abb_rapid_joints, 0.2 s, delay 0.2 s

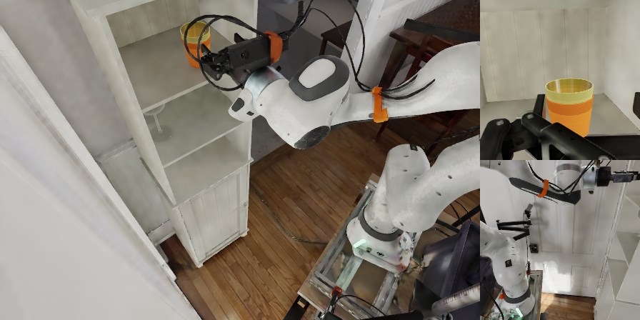R joints 25 -34 3 -137 -106 132 -64, 538 132 983, 95 -30 4, -30 -95 -4, 88. Camera 99 598 1385, 37 -46 -81, -78 -63 0
MoveAbsJ [24.6,-33.7,3.3,-137.1,-106.1,132.1,-64.4], vmax, fine, tool0;
g_MoveTo 87.5;

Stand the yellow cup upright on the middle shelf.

MoveAbsJ [24.3,-29.9,2.4,-134.7,-106.9,133.2,-65.5], vmax, fine, tool0;
g_MoveTo 87.4;
